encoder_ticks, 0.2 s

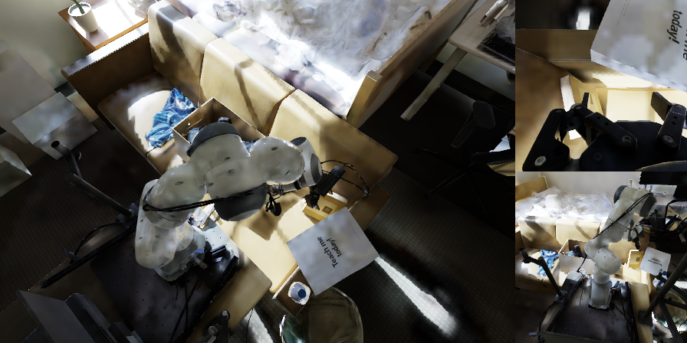R joints -42 31 19 -122 -79 142 -46, 519 -301 27, 4 -56 -83, -100 0 -5, 88. Camera 47 -350 1056, 33 31 -89, 68 -73 0
1572,2400,2259,661,1145,3658,1523,88

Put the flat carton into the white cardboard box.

1543,2503,2305,723,1024,3715,1430,88
